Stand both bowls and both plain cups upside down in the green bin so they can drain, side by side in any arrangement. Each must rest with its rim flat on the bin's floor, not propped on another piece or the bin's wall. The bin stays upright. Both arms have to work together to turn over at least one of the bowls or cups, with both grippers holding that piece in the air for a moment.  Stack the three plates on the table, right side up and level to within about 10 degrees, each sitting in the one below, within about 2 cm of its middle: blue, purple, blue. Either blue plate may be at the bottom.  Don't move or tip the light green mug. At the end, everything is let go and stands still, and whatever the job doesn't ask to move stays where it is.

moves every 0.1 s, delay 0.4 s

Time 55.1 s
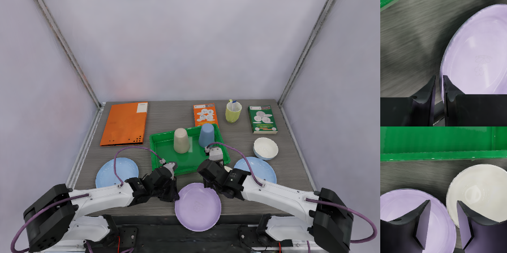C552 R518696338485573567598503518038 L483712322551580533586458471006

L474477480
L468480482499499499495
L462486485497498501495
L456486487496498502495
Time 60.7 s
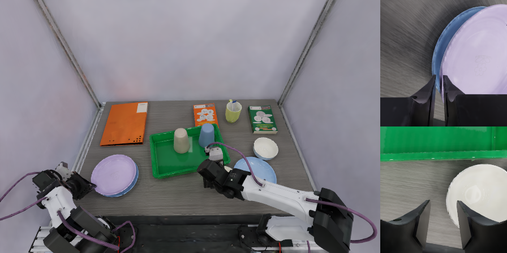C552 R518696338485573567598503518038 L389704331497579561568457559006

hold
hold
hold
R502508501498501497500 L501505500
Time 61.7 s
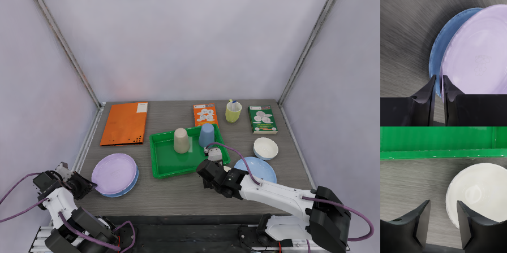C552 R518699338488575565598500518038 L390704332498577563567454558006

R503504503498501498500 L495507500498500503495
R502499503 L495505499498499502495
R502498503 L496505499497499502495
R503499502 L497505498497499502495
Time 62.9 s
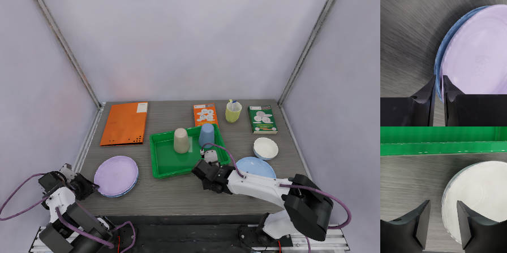C552 R520707338498581559598490517031 L390709332498579561568456559006

R500500500501500500495
hold
R499497499 L498496499
R499494499 L497493498
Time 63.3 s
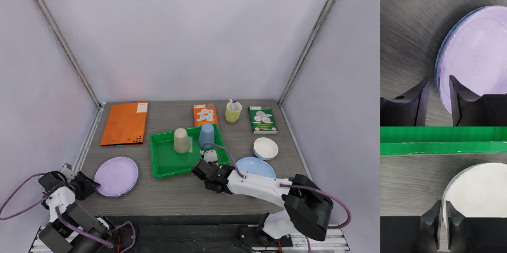C552 R520707338498581559598490517006 L390709332497579561568457559024

R499488497 L495485495
R498481496 L493478493
R497475495501501502495 L490474493
R497471495501501504495 L492474493
R497462493500502510495 L509470497501504497500
R496455491499502514495 L524464503501505495500
R493449491497502520495 L541455511503506493510
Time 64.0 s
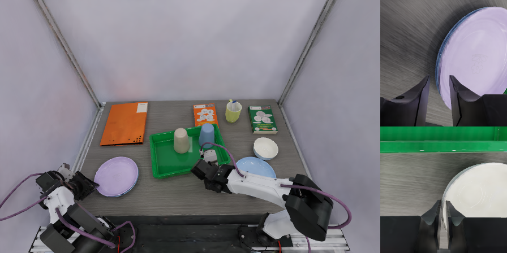C552 R520705338498582558598489519006 L388706331496579561568457560024

R491446492496502523495 L553452516504506491510
R491451496494502525495 L559454516503504487517
R490456498493501525495 L558458515501501485511
R489465501493500524495 L551465514500500484518
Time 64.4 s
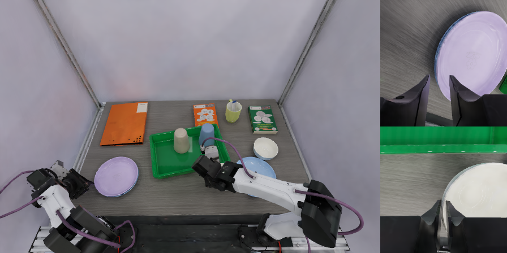C552 R518695337491580559598497519006 L389698331496579561569458559025

R488471503493499522495 L544470513500499485511
R486474504494499521495 L538474513500498486508
R484473507496499522495 L536475514501498486511
R482471510497499523495 L537474516503500487510
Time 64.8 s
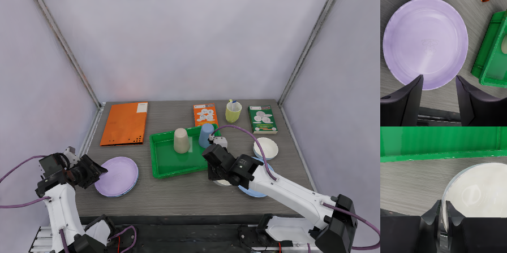C552 R516680337475578558597519517006 L406684338509574566572450547044

R481469512498499524495 L536475518504500487508
R480467516499499525495 L536475522506501486511
R478466519500498526495 L536474526507502485511
R479468519500498525495 L532476526508502486508
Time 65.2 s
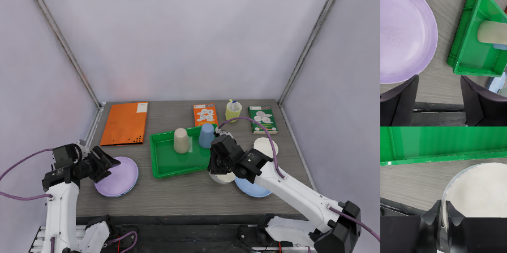C552 R515675339464577553593534514006 L420677342521573565567440544059

R477467522500498526495 L535478528509504484511
R476467525500498527495 L538478529510506482510
R477469522500498524495 L533483525509506484508
R477466525501497525495 L535488524508507482500
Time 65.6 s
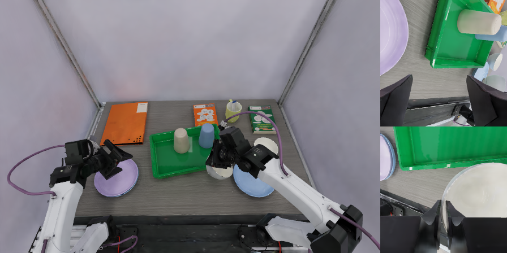C552 R514670344452571551586550511006 L432673346533568566561432540073

R476462528501497527495 L538489524508508480500
R479465524501497524495 L531490520507508483500
R479464526501498525495 L533488522509509482500
R478461526501497527495 L534484524511509481500
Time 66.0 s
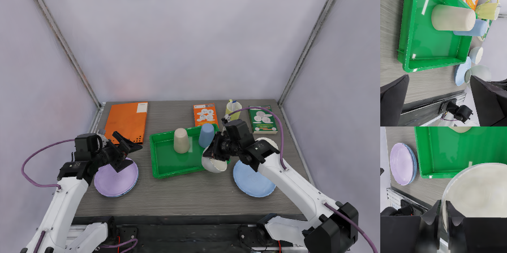C552 R510666350441563550576564508006 L442669352545558568553421532083

R478456530501497530495 L541481526512511479500
R479453534501498531495 L545478526512512478500
R482459524502497526495 L532478521511509483500
R483457521503497525495 L530473520511508483500
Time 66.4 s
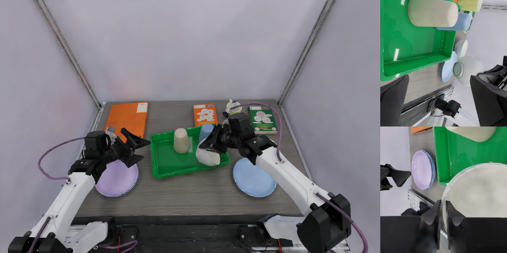C552 R507661357431554549564577505006 L452668358557547567542413525083

R485457518503496524495 L528471518511508483500
R487459518503497523495 L529473517510508484500
R489463516502497521495 L527474514509508486500
R491465512503497519495 L522471512510506487500
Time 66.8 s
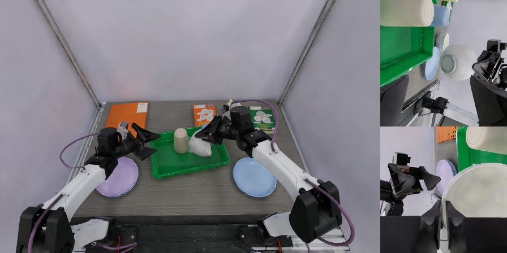C552 R503656366423540549546589501006 L463666365570532564528405517083

R492466509503497517495 L518470511510505489500
R493469508503497515495 L516471511510505490500
R495473507503497513495 L513473510509504492500
R496475505503497511495 L511476509508504493500
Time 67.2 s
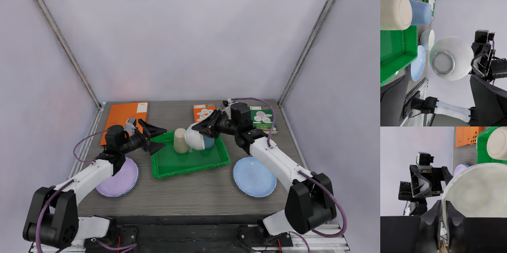C552 R500650372418528549531595499006 L471663369577520561516402512083

R497475504504497511495 L510479507508504493500
R497475504504497510495 L509480507507504494500
R496476504504497510495 L509482506507503494500
R497478503503497509495 L509482506507503495500
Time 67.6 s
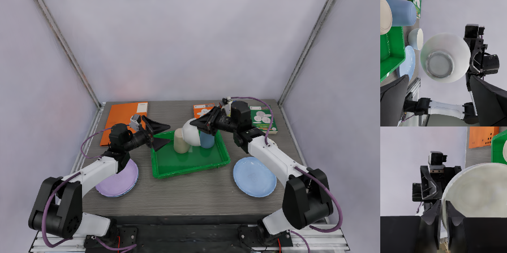C552 R498646375415520549522598498006 L476659371580511559509401507083

R498480502504498508495 L507483504506503496500
R499481500504498506495 L504485504506502497500
R499482499504498505495 L502487503505501498500
R499485499504497504495 L502489503505501498500
